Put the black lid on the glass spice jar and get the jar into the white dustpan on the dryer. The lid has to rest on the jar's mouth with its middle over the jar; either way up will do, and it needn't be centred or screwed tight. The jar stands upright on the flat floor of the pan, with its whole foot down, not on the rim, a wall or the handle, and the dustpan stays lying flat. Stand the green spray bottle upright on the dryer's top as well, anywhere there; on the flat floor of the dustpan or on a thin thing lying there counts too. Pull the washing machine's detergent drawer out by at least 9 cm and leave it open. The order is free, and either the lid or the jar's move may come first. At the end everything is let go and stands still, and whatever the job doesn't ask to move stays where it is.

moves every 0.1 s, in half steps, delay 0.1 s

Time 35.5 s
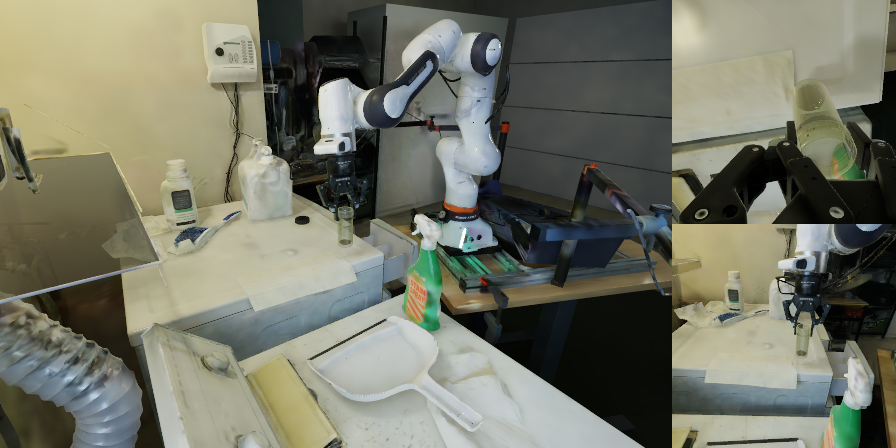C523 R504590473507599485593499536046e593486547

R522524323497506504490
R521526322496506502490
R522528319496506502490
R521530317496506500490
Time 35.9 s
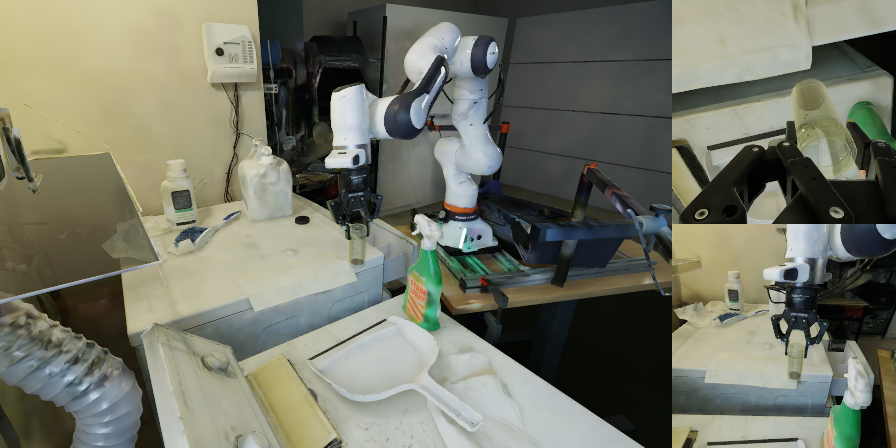C523 R511593449506599486594499534046e587489539

R522534314496506500490
R521536313496506500490
R523544312496506500490
R525548311496504500490
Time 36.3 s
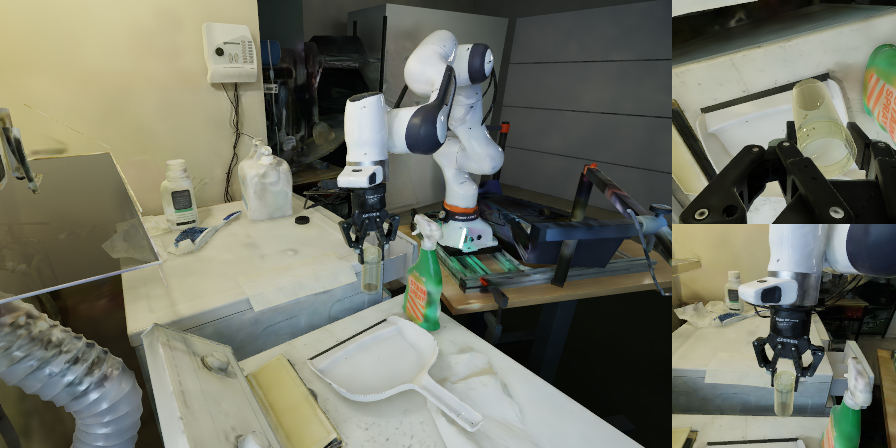C523 R518597425505599486595499532046e580496528

R524560322495504498490
R521570333
R508580378
R496584416
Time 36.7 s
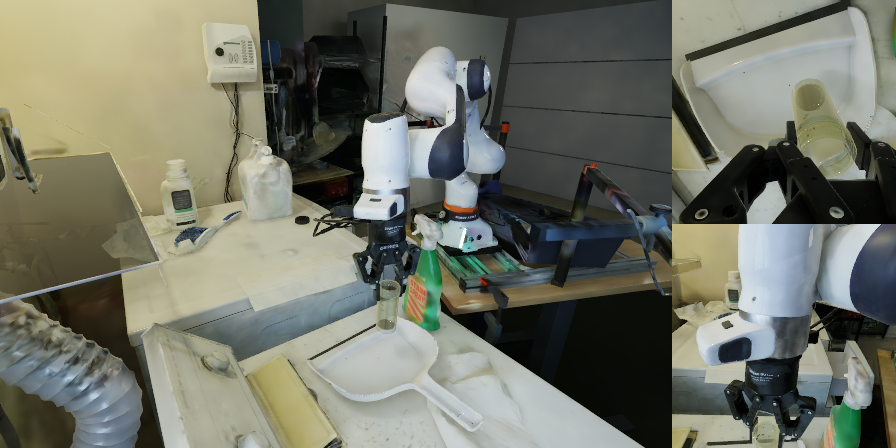C523 R524605401504599485595500530046e574507515

R486576451
R480564470
R481546476
R486536478494500501490
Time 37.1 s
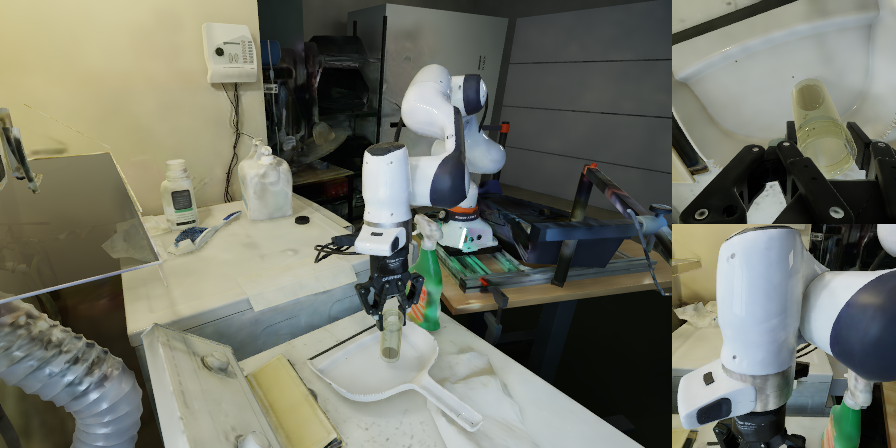C523 R525616396506599486595498530046e570515509

R491530478494500501490
R492530480495500503490
R492524480495500503490
R492524481495500503490
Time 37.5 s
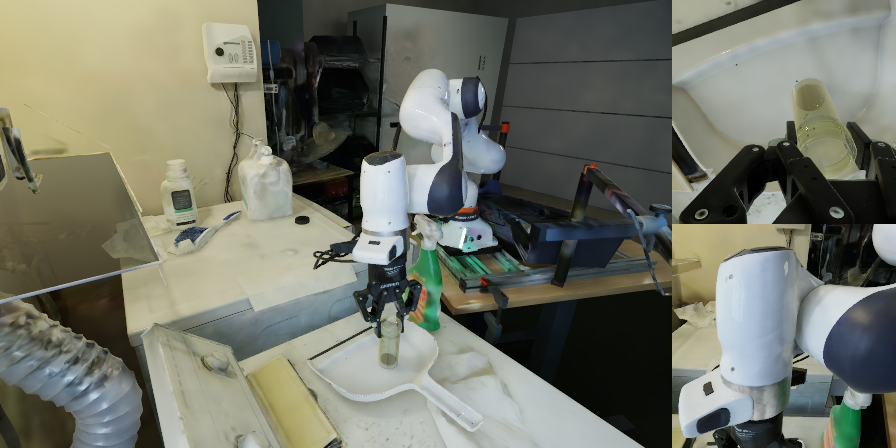C523 R524619395506599486595498530046e570517508

R492524481494500501490
R492524481494500501490
R493524483
R493524483
R495524487
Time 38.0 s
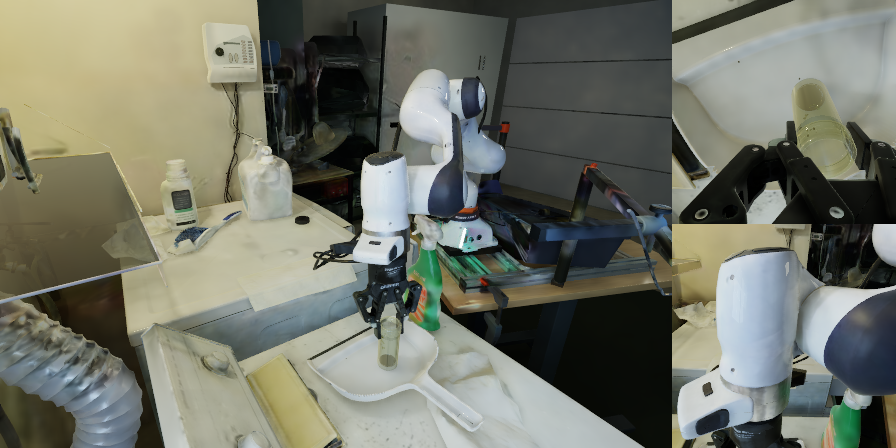C523 R524619394505599485595499530046e570517507

R497522490
R499522494
R499522494
R499522494
R498514496499500498528
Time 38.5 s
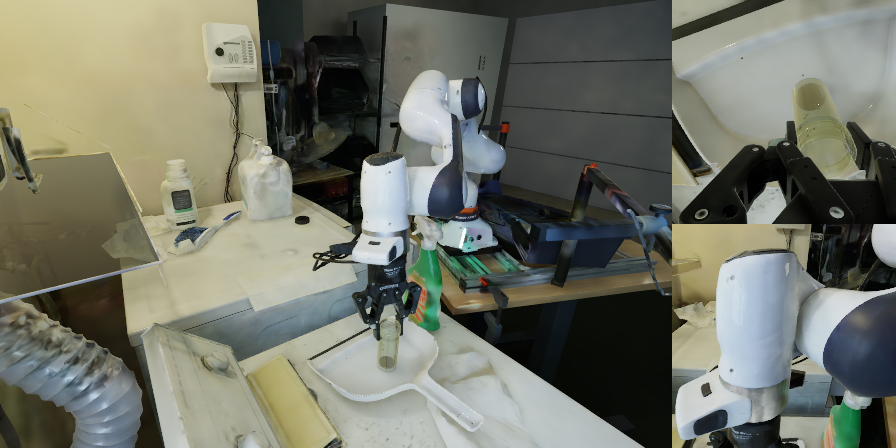C523 R524620394505599484595500530046e569518507

R499504498499500498528
R499504498499500498528
R499502498500500500528
R498468496498500501519
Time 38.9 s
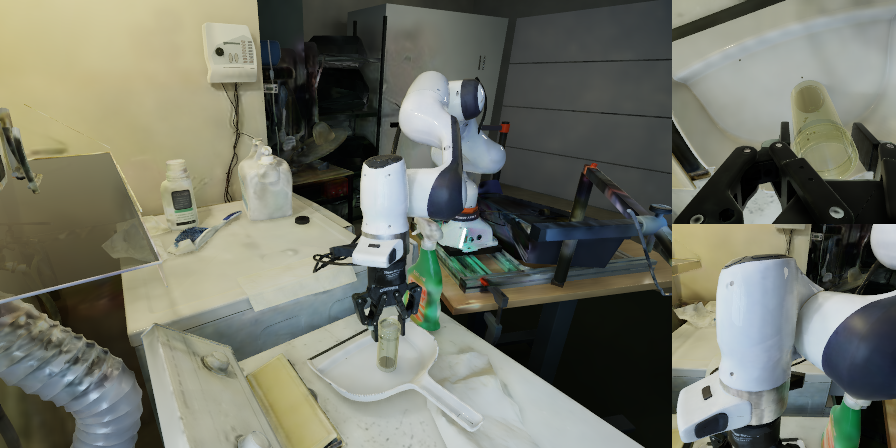C523 R524621394505599485595499530060e569518507

R497436495498500501509
R484418533
R476410578
R464422634
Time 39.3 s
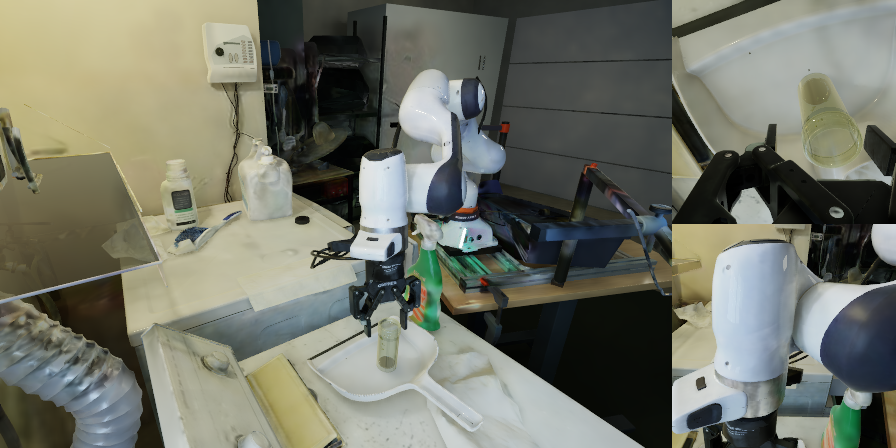C523 R521616393504598483596502529074e569516509

R461438674
R465454699502496495500
R470464706502496495500
R476470703500496496500
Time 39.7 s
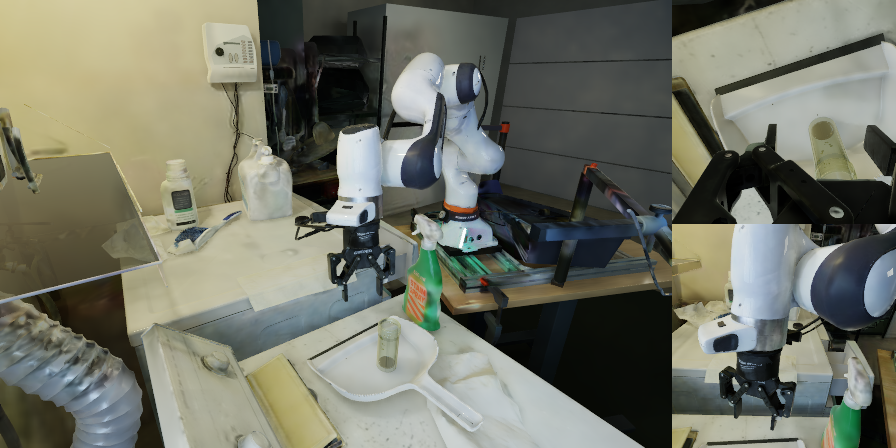C523 R510609413503599484596501528074e570507519

R479474696498496496500
R481476691496496497504
R479478687
R486480661495522503505
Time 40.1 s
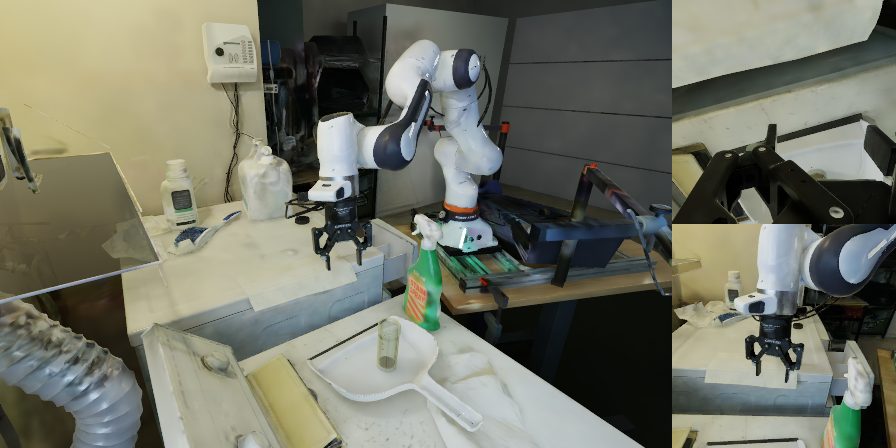C523 R501606440505599485596499528076e573497532

R490484636494546505500
R499486614494564505500
R504486602494574505500
R505486599494580505500
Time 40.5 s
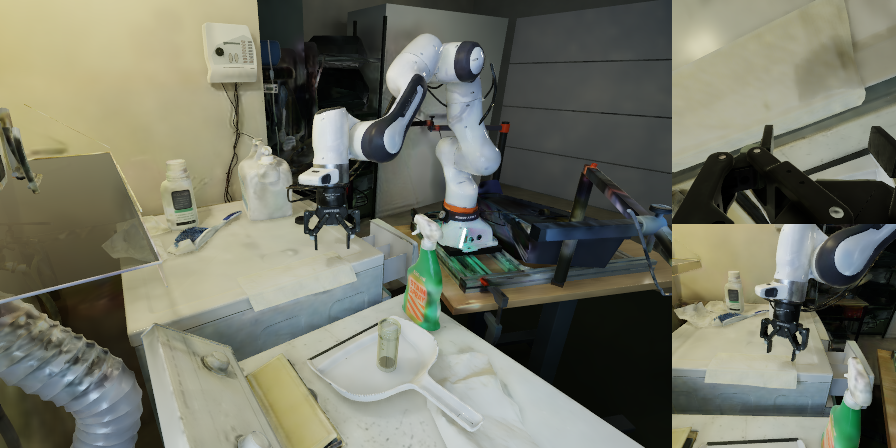C523 R494605459499599483600502506080e579492540

R501486601492582506500
R499486605493582508500
R496488608495584507500
R494488609497584506500
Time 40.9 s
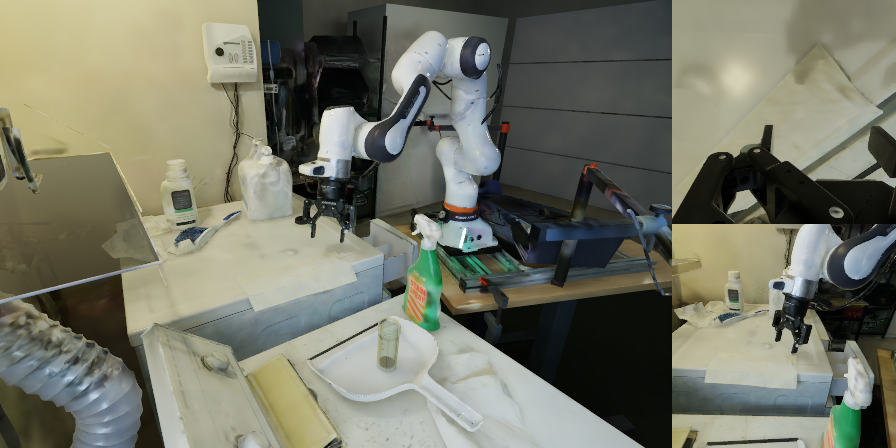C523 R490605472489598482594504466080e585489544

R492490608497582506500
R491490607496582509500
R491492607496582509500
R492492606496582509500
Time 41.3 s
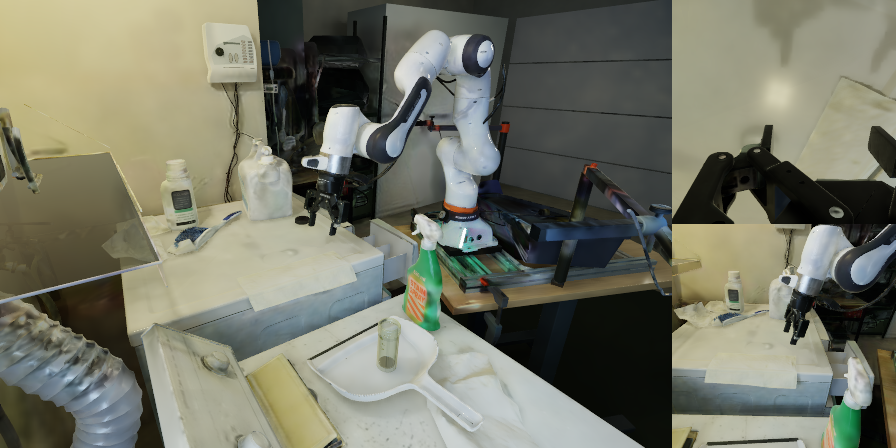C523 R485604485479597487571506430080e589487547

R492492606497582506500
R491492604497582506500
R490492605495582507500
R489494603495584507500
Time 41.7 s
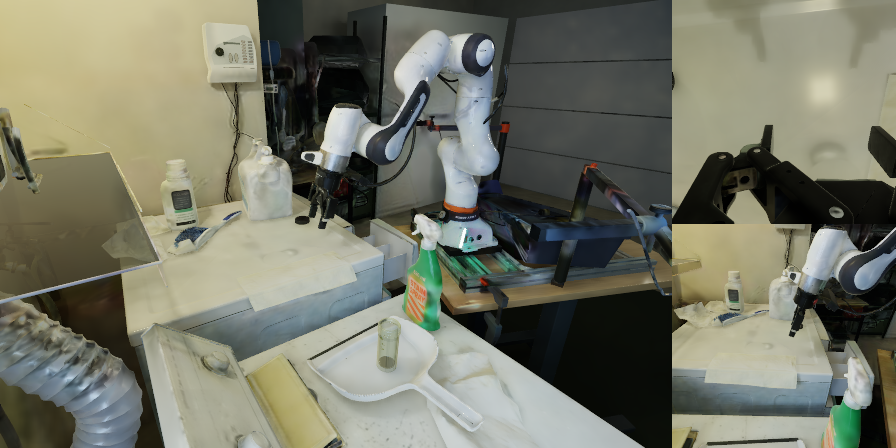C523 R481604499472596496536507407080e591486550

R490494605495584507500
R491494604497582506500
R493496603498582505500
R494496605497584504500
